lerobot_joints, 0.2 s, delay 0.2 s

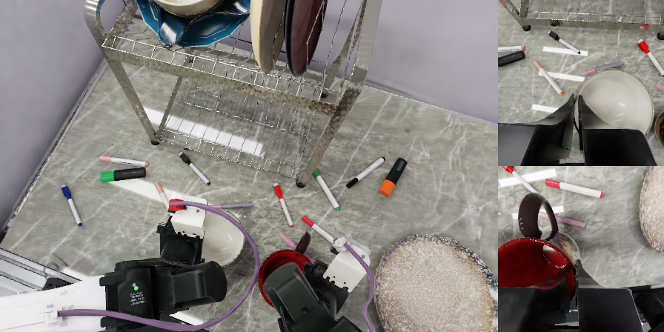R joints 52 77 54 -50 30 58, 202 -128 105, 56 -8 -83, -14 -99 0, 7. L joints -61 77 43 -31 -53 -54, 232 135 103, 82 17 -54, 16 -99 -7, 8. Camera 169 -9 760, 32 11 -94, 33 -94 0
{"right_j1.pos": 52.4, "right_j2.pos": 77.3, "right_j3.pos": 54.0, "right_j4.pos": -50.4, "right_j5.pos": 29.8, "right_j6.pos": 57.7, "right_grip.pos": 8, "left_j1.pos": -60.7, "left_j2.pos": 76.6, "left_j3.pos": 43.1, "left_j4.pos": -30.9, "left_j5.pos": -53.3, "left_j6.pos": -53.7, "left_grip.pos": 9}

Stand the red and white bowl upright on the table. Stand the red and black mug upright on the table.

{"right_j1.pos": 52.4, "right_j2.pos": 77.3, "right_j3.pos": 54.0, "right_j4.pos": -50.4, "right_j5.pos": 29.8, "right_j6.pos": 57.7, "right_grip.pos": 0, "left_j1.pos": -63.6, "left_j2.pos": 75.0, "left_j3.pos": 39.9, "left_j4.pos": -36.8, "left_j5.pos": -52.9, "left_j6.pos": -67.8, "left_grip.pos": 0}
